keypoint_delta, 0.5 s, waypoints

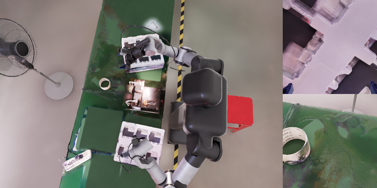R -160 1171 568, -81 58 -11, -13 0 99, 103. L -19 1223 -38, -11 99 3, -43 -8 90, 83. Camera 1379, 0 97 26, 100 0 0

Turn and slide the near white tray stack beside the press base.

L496516499521510484534494501
